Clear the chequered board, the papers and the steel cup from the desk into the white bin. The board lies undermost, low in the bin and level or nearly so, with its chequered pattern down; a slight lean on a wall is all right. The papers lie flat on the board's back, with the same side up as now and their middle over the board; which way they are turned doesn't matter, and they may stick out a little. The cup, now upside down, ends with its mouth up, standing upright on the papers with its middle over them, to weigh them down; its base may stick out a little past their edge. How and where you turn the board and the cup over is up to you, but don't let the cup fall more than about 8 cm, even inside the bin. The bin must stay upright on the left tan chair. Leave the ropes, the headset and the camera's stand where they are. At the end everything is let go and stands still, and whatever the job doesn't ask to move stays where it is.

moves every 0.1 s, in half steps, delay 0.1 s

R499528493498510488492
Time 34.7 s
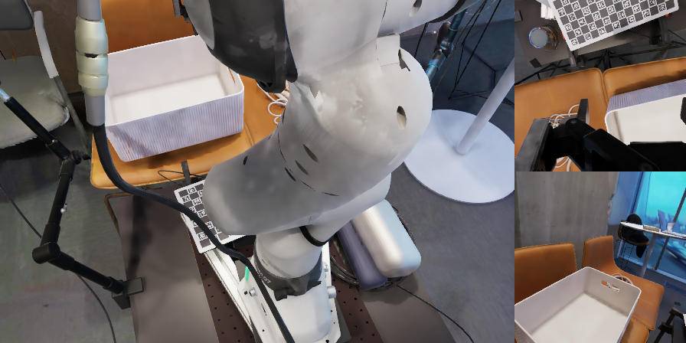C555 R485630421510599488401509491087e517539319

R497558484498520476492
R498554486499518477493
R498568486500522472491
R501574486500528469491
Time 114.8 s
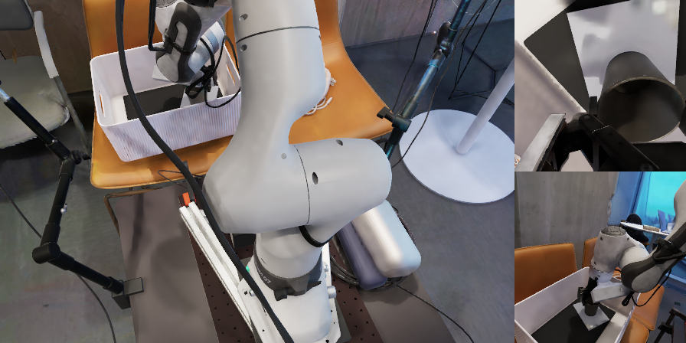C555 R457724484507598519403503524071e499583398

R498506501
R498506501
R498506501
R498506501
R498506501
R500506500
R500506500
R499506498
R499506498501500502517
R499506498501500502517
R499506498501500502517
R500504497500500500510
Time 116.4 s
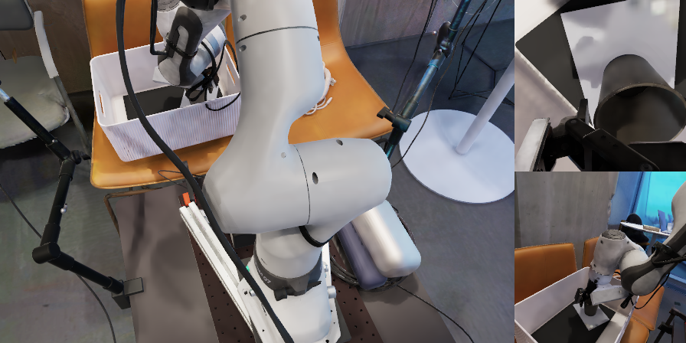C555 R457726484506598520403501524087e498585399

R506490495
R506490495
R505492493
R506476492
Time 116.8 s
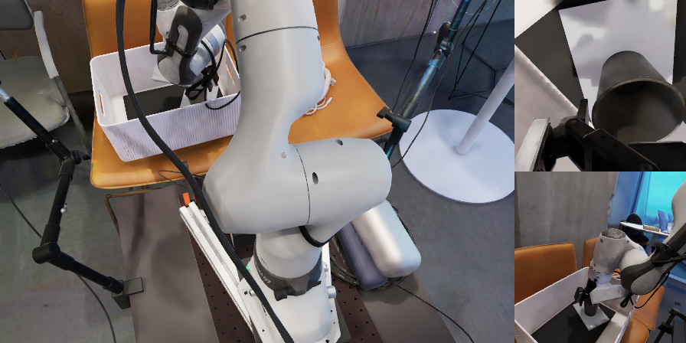C555 R457725485506598521403501524087e498584399

R505460490
R505446490
R502436487
R500418484
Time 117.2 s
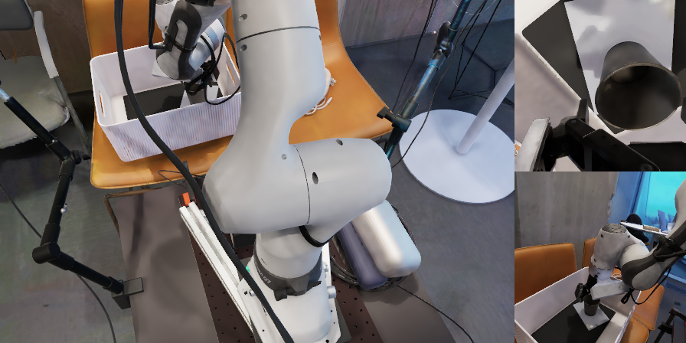C555 R457720486507597522403502524087e499581397

R499402483494500502500
R499386480493500504500
R500376482493498504500
R502372480493496504500
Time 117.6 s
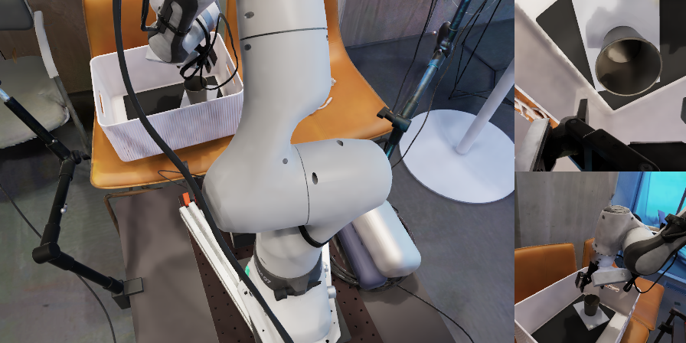C555 R457706487509597522403503526087e501573393

R502372477493496504500
R502412477493494504500
R500452479494494505500
R500488479492494506500
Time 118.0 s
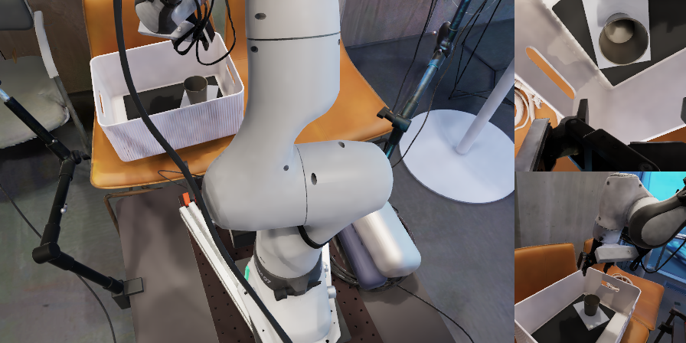C555 R457688486509597523404503526087e503564386

R497510481492496506500
R497514487492496506500
R494510490492496506500
R493506495494496505500
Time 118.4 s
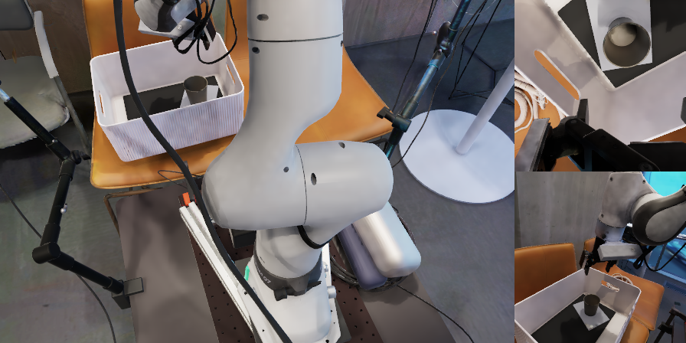C555 R458687484509597521403503526087e504562384

R494502500497496503500
R494502502
R495504504
R497504503
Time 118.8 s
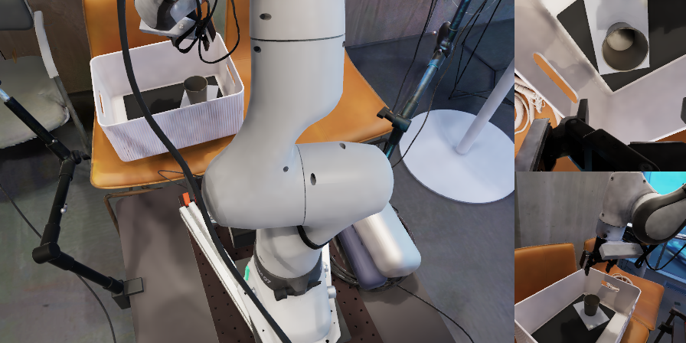C555 R458687484507598519403502524087e505562384

R498504504
R498502504
R500500506
R500500506
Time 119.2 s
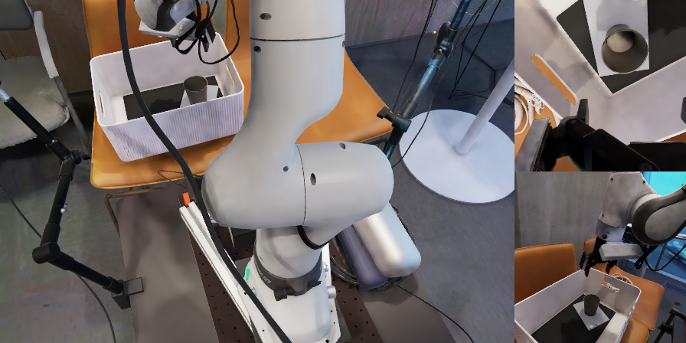C555 R457688483507598519403502524087e505562385

R500498506
R498500504
hold
hold
hold
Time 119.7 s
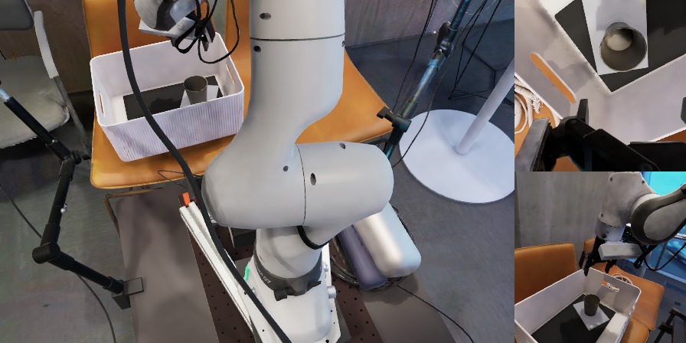C555 R457688484507598519403502524087e505563385

hold
hold
hold
hold
